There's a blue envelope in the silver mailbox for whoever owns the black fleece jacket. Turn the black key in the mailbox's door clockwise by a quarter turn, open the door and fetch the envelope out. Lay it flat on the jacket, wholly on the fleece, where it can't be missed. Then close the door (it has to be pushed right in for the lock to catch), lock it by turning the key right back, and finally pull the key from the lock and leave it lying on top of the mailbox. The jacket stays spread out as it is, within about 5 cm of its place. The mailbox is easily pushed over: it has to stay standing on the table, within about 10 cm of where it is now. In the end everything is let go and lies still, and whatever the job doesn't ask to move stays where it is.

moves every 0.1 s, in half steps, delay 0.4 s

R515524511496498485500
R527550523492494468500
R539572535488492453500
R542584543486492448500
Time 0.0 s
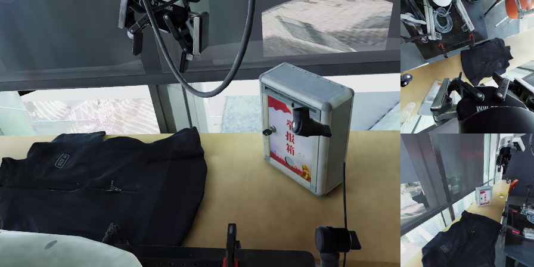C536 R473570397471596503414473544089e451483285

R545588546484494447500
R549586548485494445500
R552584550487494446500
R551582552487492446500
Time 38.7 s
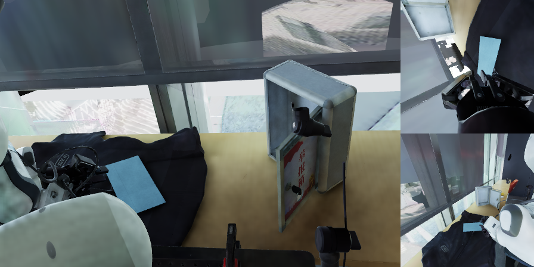C536 R420651425562547563449585486029e419514348

R573488469516532518505
R578488467520536520505
R565492472516530518500
R570492470515532520505
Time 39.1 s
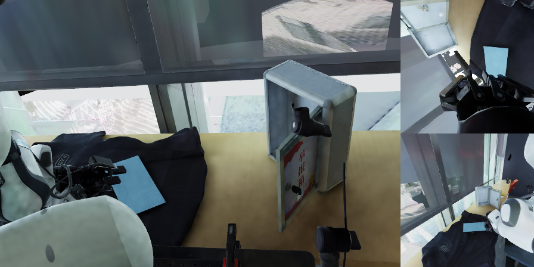C536 R432650421567547557441581503038e423511347

R576492468516536523505
R563494471513530519500
R570492470515532520506
R576492468518536523506
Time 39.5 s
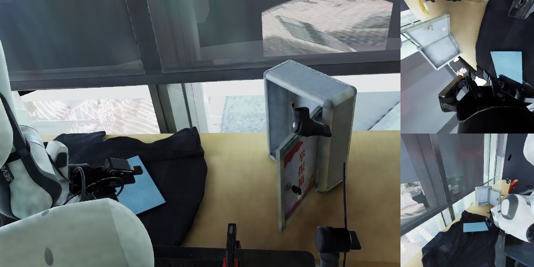C536 R443648417572547551437575520043e427508346

R562494473515530520500
R568492471515532520504
R573490469518534523500
R561494472515530520500
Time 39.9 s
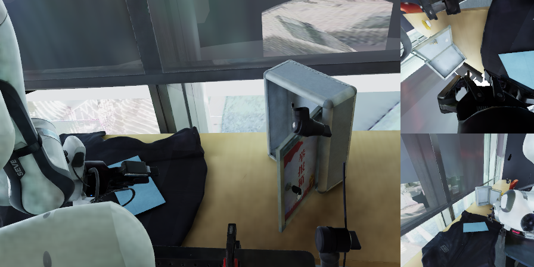C536 R454646413575549545435567536052e431505344

R568492471517532521505
R573490469519534522505
R559492476515528520500
R566492475517530521505
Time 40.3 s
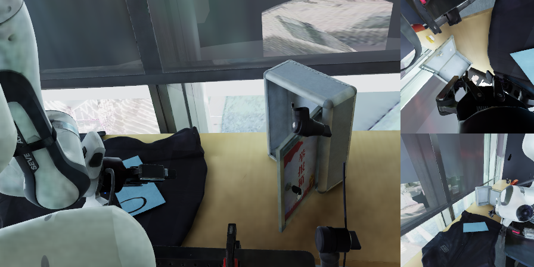C536 R464645409577552538436557551058e435502342

R573490474519532522505
R562492479516526518500
R569490478518528519505
R573490478521530522505
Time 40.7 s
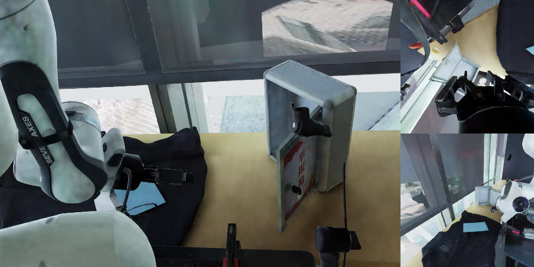C536 R475644405577555531440546566064e440499339

R560492483518524519500
R570490481518526519506
R575488479521530521506
R562490484519524517500
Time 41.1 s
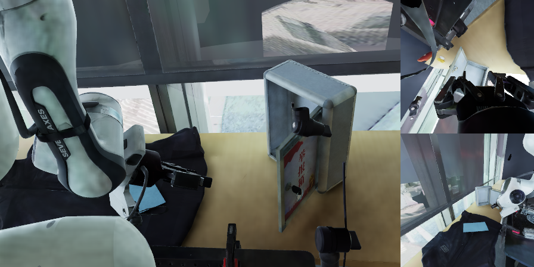C536 R483643401577559525447536577070e445497337

R566490484519524517504
R562490484519524517500
R561492486517524516500
R545492492512516512500
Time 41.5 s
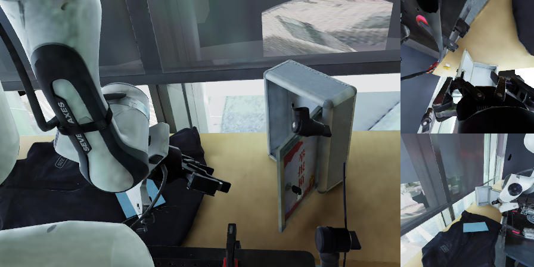C536 R495641397574564519458522588079e450494333

R540494494511514509506
R535494496511512509506
R532496497511510509500
R532496497509510509500
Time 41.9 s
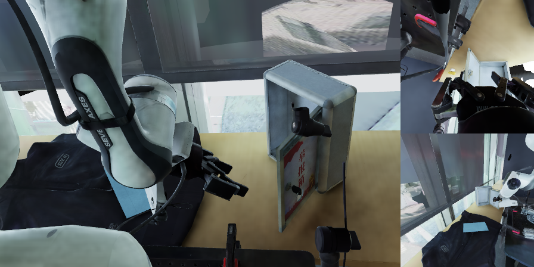C536 R504640393571568515469512594084e454493330

R529496498507508508500
R527496499506506505500
R526496501506506505500
R526496501506506505500
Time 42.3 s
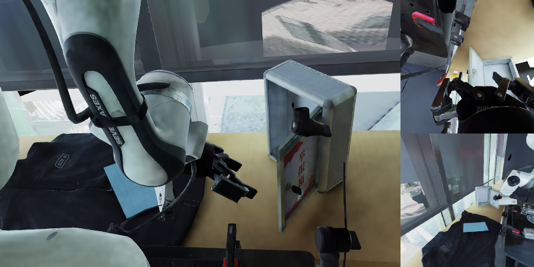C536 R508639392569571513476506597089e457492328

R524496500506506505500
R521496503505502504500
R515496505
R512498508
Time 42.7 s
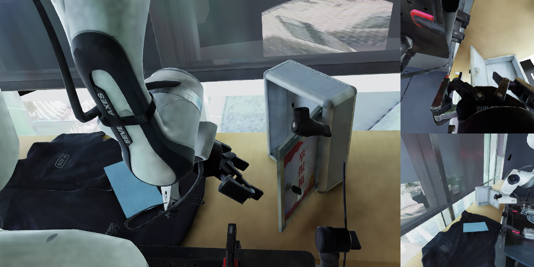C536 R511639391568572512480503598089e458491327

R510498507
R510498507
R510498507
R510498507
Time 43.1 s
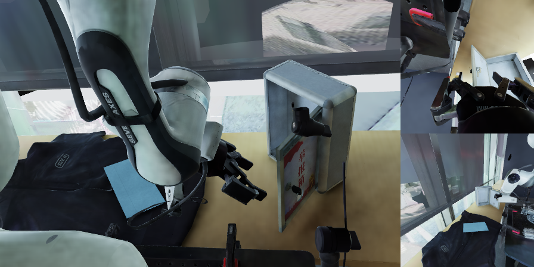C536 R513639390567573512482501598089e459491326

R507500508
R506500507
R501500507
R500502504
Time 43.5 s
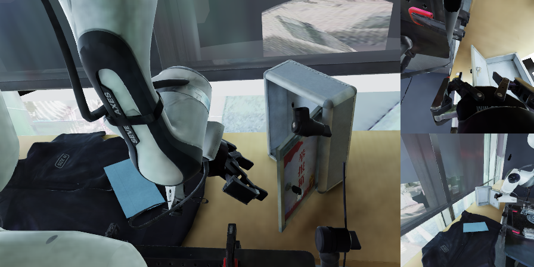C536 R513639390567573512482500598089e459491326

R499502502
R499504502
hold
hold
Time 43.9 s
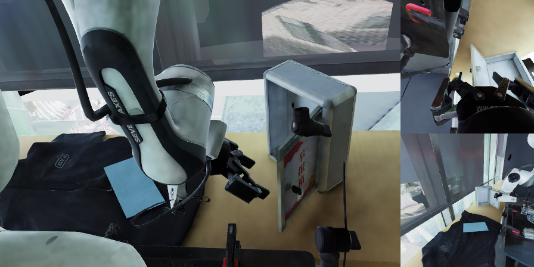C536 R514638391567573513481500598089e459491326

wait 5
R527502512
R556502523
R560502523
R559504535
R550504549
R516504566
R484504576
